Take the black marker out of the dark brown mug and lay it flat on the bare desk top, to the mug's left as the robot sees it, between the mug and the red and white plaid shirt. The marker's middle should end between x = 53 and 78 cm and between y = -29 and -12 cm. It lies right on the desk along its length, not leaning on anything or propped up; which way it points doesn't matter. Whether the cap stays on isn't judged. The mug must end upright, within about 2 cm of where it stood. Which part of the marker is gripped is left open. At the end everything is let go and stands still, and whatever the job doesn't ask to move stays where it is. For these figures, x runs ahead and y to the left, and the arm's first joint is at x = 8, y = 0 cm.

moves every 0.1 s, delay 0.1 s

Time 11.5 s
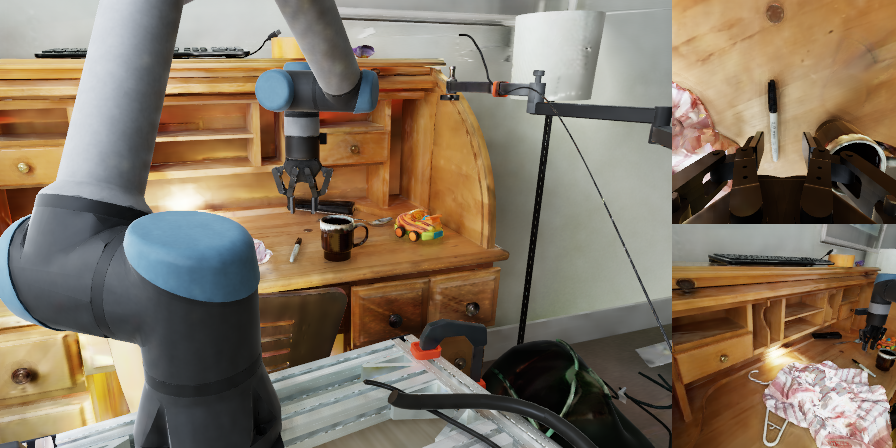C518 R481576511499600495599500490038

hold
hold
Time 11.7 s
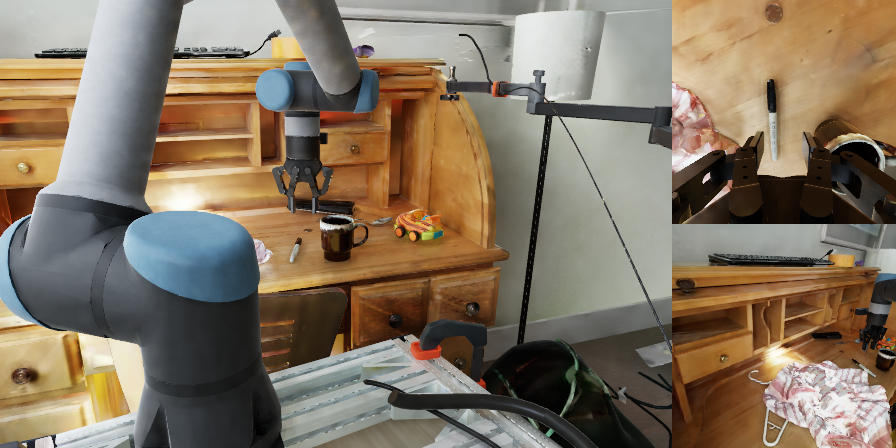C518 R481575511499600495599500489038

hold
hold
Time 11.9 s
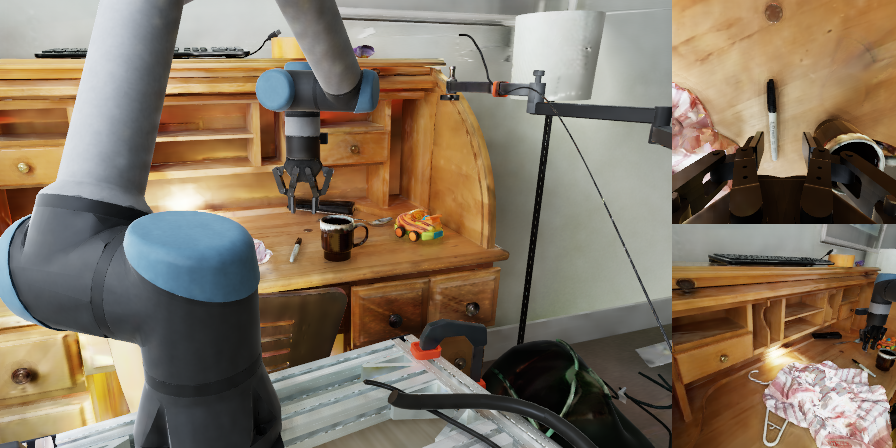C518 R481575511499600495599500489038

hold
hold
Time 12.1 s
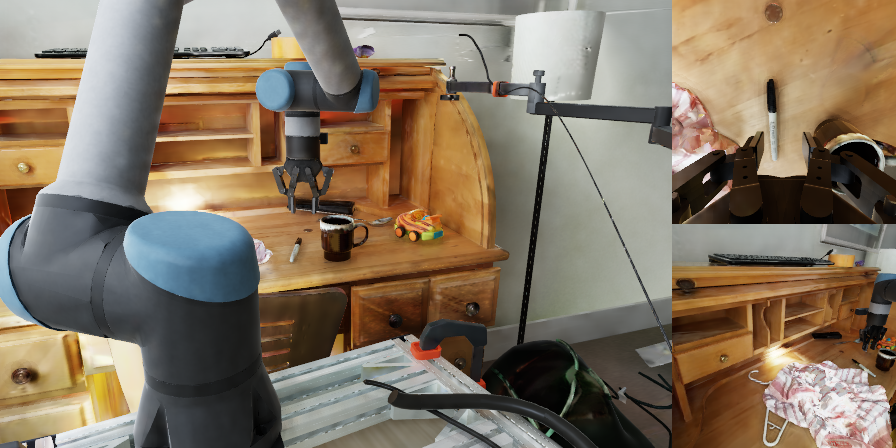C518 R481575511499600495599500489038

hold
hold
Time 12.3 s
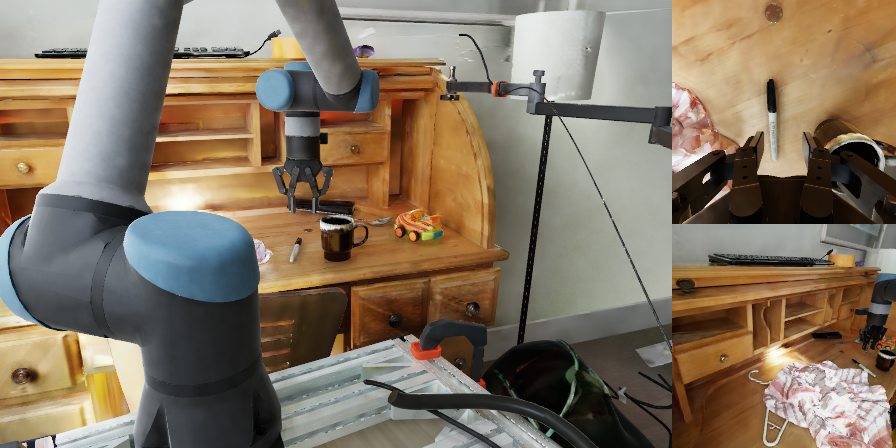C518 R482575511499600495599500489038

hold
hold
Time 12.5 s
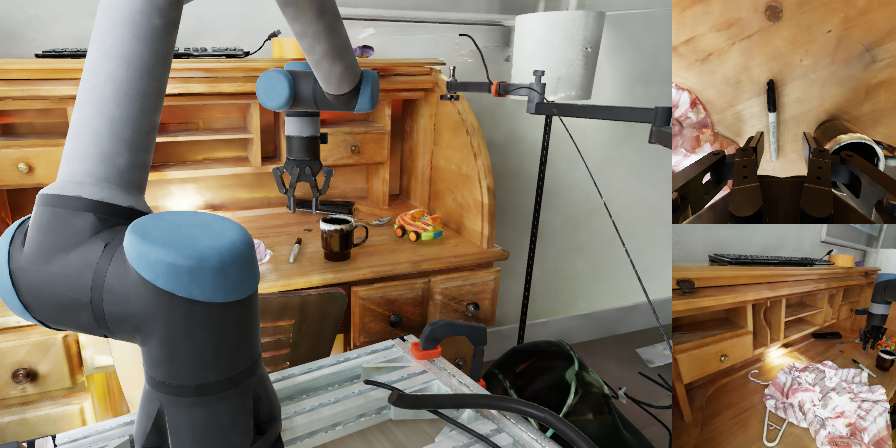C518 R482575511500600495599500489038

hold
hold
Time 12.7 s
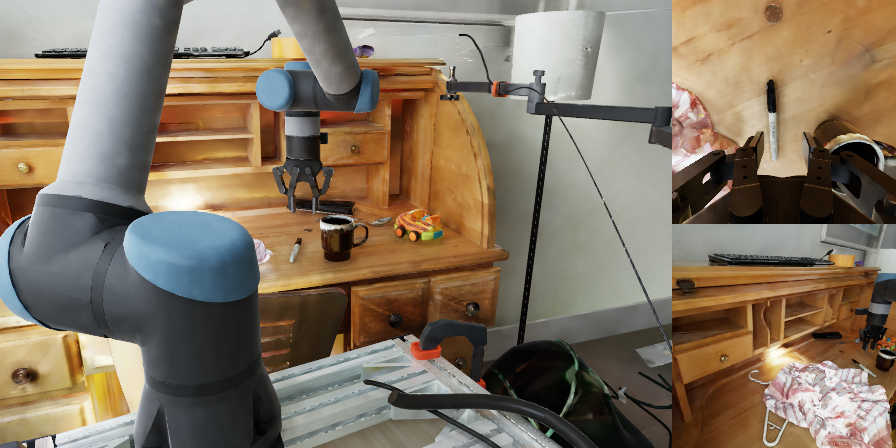C518 R482575511500600495599500489038

done
